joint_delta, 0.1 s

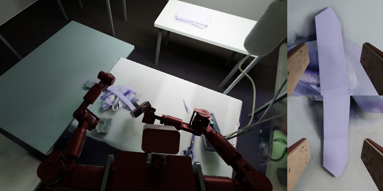R joints -9 114 3 -48 -133 -56 -146, 494 123 46, 36 39 -85, 71 -70 -2, 54. L joints -1 88 -32 -29 -46 74 -79, 678 362 57, 31 3 -95, 79 -57 24, 55. Camera -9 51 1142, 50 2 -87, 7 -100 2

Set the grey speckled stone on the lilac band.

R516493507476509474510499 L499485495458500528494519
